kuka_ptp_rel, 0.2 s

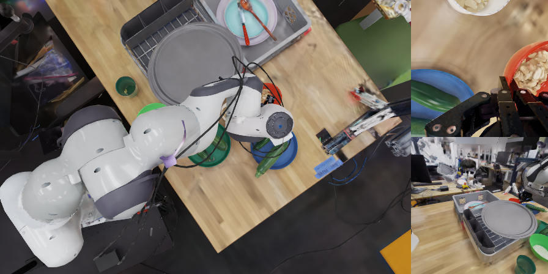R joints 11 41 -12 -101 36 148 12, 695 23 99, 17 19 -97, 63 73 26, 5. Camera 438 -36 1140, 3 6 -100, 90 -43 0

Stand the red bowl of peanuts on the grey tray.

PTP_REL {A1 0.04, A2 -0.01, A3 -0.03, A4 0.01, A5 -0.07, A6 -0.01, A7 0.23}
GRIP(0.0)
